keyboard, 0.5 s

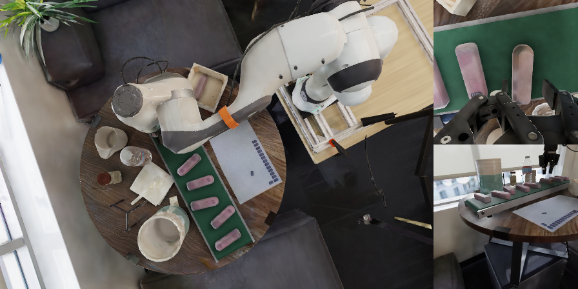R -185 858 127, 0 100 0, 33 0 -94, 45. Camera 963, 0 100 8, 100 0 0

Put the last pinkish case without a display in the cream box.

> f34 x1
